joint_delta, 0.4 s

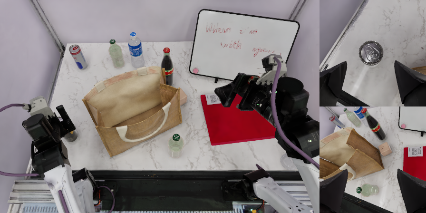R joints 20 48 75 -46 -5 27, 228 -184 372, 85 41 -33, 25 -86 -45, 85. L joints 29 30 38 -36 0 0, 199 414 199, 77 42 -48, 48 -88 0, 82. Camera -157 -1 970, 48 4 -87, 1 -100 -4

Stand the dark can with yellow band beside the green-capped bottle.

L504524501488512508501
